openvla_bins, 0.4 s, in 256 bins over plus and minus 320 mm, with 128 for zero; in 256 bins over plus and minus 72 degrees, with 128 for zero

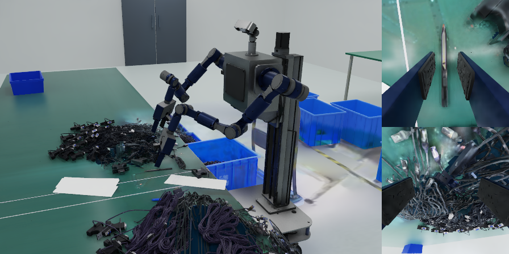R -191 4 2152, -34 82 46, -42 31 -85, 86. L -171 183 1880, -39 89 24, -20 -34 92, 29. Camera 857, 0 -94 -34

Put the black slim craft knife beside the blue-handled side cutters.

128 128 128 128 128 128 255 127 133 129 128 128 128 81
